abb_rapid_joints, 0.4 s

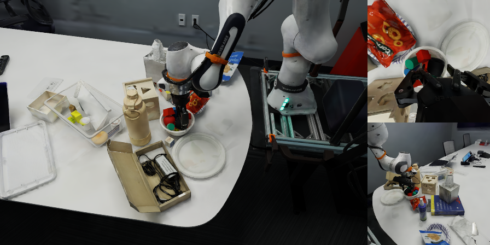R joints 25 17 2 -136 14 154 -11, 446 231 72, -6 10 -99, -40 91 12, 73. Camera 319 928 857, 11 -66 -74, -99 -16 0
MoveAbsJ [24.6,17.2,1.6,-136.2,14.0,153.7,-11.3], vmax, fine, tool0;
g_MoveTo 72.6;

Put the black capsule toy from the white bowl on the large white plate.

MoveAbsJ [23.2,18.2,2.8,-136.0,16.2,154.5,-14.2], vmax, fine, tool0;
g_MoveTo 71.9;
